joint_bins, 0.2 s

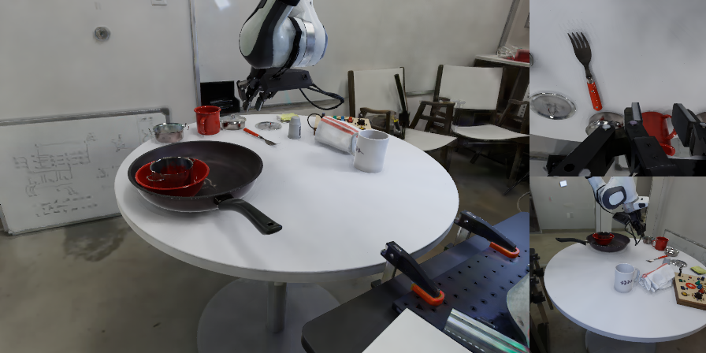R joints 5 40 -3 -103 8 173 -5, 771 22 143, 49 2 -87, -1 100 2, 35. Camera -36 470 399, 76 -46 -46, -51 -86 2

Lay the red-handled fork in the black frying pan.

113 133 139 133 128 132 116 100
